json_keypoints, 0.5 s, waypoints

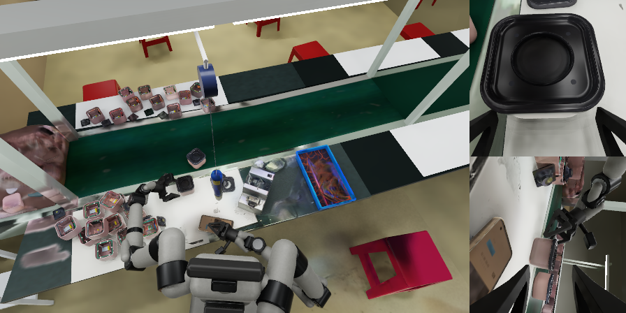R 254 99 92, 33 93 -18, 0 19 98, 39. L 452 315 39, 28 -71 -64, -93 -37 0, 88. Camera -82 -20 1304, 51 3 -86, 8 -100 2
{"right": {"points": [214.2, -12.4, 113.7, 254.0, 92.9, 62.7, 254.2, 104.3, 120.7]}, "left": {"points": [418.5, 400.3, 116.2, 402.0, 294.6, 39.4, 502.7, 334.7, 39.1]}}

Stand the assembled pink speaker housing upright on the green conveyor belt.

{"right": {"points": [214.3, -12.5, 113.7, 254.1, 92.7, 62.4, 254.3, 104.3, 121.2]}, "left": {"points": [416.7, 397.9, 111.5, 400.6, 292.1, 34.4, 502.4, 333.0, 35.0]}}
